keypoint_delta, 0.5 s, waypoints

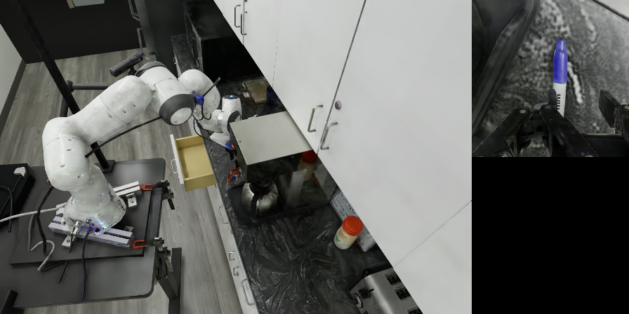R -2 1080 930, 5 97 -22, -71 20 68, 49. Camera 1162, 0 75 66, 100 0 0

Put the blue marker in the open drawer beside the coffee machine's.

R524549484504500503503501503
